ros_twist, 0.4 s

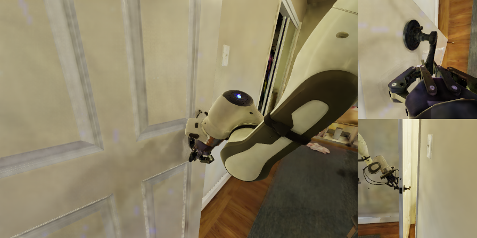R 682 91 99, 50 -19 -84, -85 8 -52, 22. Camera 395 497 450, 64 -69 -34, -73 -69 1

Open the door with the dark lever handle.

twist: {linear: {x: -0.085, y: 0.035, z: 0.033}, angular: {x: 0.28, y: -0.08, z: -0.13}}
gripper: {position: 0.000}
